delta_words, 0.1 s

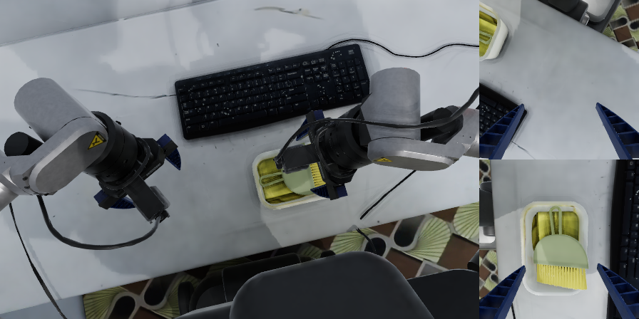R 140 810 121, -26 96 -7, -25 0 97, 101. L -162 777 76, 24 95 -20, -74 5 -67, 101. Camera 924, 0 99 16, 100 0 0

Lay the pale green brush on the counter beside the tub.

R left 38 down 7 near 12 ccw 1 open 1 L left 53 up 6 near 2 tipnear 2 ccw 8 open 1
